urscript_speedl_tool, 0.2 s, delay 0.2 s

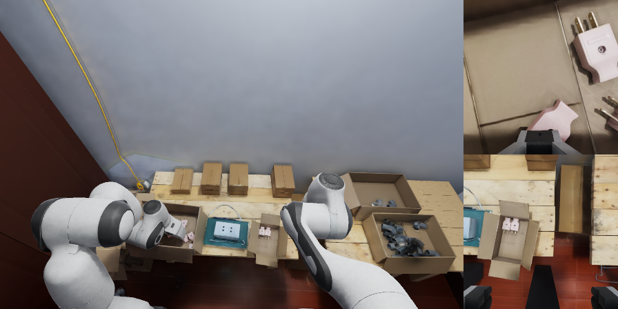R 273 831 358, -2 100 0, 100 2 -3, 78. L -310 1110 425, 0 100 2, 94 1 -33, 0. Camera 1140, 0 77 64, 100 0 0

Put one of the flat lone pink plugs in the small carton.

speedl(in_tool([0.000, 0.000, 0.000, 0.00, 0.00, 0.00]), a=5) # right
rq_move(0) # right
speedl(in_tool([0.019, -0.039, -0.001, 0.00, 0.01, 0.31]), a=5) # left
rq_move(255) # left
